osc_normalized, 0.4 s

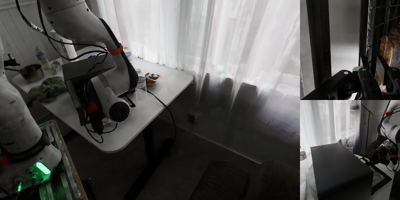R 340 128 87, 14 85 -50, 8 49 87, 18. Camera 149 -575 627, 42 66 -62, 81 -58 -7

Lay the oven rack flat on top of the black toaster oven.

[0.004, 0.037, -0.002, -0.005, 0.003, -0.010, 1.00]
